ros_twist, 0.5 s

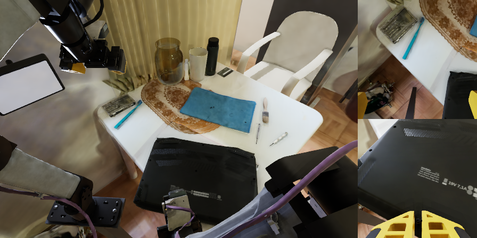R 9 50 46, 81 26 -53, 30 -95 -2, 3. L 275 260 314, 45 2 -89, 2 -100 -2, 93. Camera -152 12 592, 67 7 -74, 6 -100 -3

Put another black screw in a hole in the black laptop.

right_twist: {linear: {x: 0.000, y: 0.000, z: -0.002}, angular: {x: 0.00, y: 0.00, z: 0.00}}
right_gripper: {position: 0.000}
left_twist: {linear: {x: 0.000, y: 0.000, z: 0.000}, angular: {x: 0.00, y: 0.00, z: 0.00}}
left_gripper: {position: 0.093}
